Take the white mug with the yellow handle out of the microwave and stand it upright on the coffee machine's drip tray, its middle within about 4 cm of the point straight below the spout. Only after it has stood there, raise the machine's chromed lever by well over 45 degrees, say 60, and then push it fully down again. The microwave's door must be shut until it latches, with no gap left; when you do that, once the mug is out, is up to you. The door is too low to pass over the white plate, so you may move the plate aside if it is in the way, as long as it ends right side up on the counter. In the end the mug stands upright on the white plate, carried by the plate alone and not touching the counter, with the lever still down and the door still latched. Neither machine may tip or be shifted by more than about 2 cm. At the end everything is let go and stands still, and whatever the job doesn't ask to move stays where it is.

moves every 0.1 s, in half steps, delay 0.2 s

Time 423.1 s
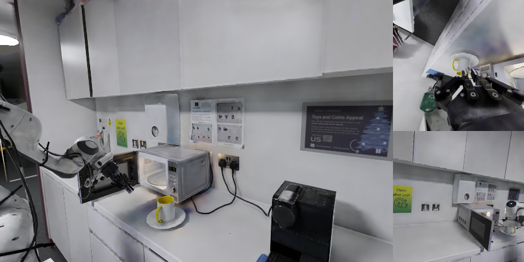C508 R417603475569572493497512599018e332512377

R350396562495430534500
R348396567493432535493
R347398570490432534500
R345408578489438532494
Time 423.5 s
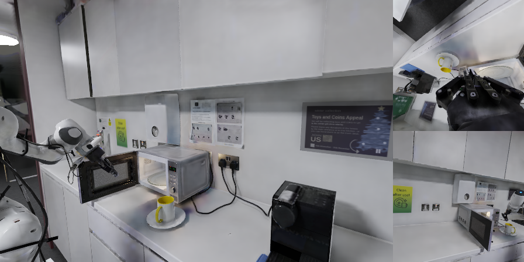C508 R397587485558580516462509592009e332515360

R344418585490442530500
R342436600489452528495
R343450610488460524500
R345468623488472520500
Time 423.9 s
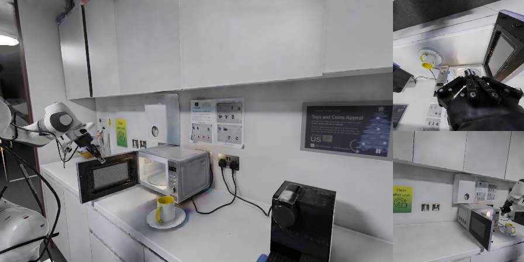C508 R375572497542585531436503577003e338514357

R343480633488480515500
R342492640487488513500
R346498643488494513500
R381534620490498507500
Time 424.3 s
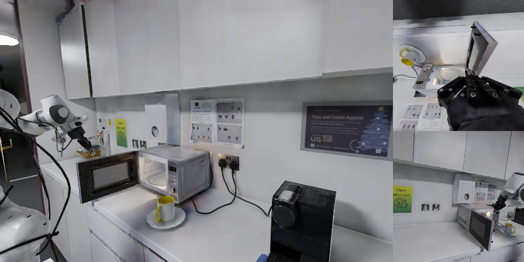C508 R354567513532588536425500566000e343510370

R414570597490500507500
R455594556492502506500
R478596531494502505500
R489574514
